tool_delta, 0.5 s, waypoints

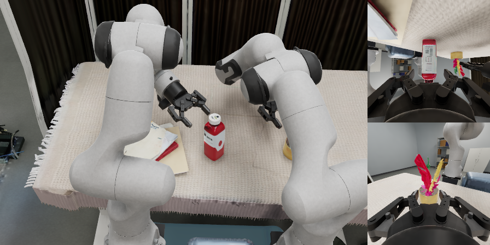R 375 1008 951, 45 26 -85, -88 0 -47, 60. L 56 975 933, 65 30 -70, 73 1 68, 83. Camera 1098, 0 73 68, 100 0 0

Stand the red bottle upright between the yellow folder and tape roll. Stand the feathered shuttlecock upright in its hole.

done
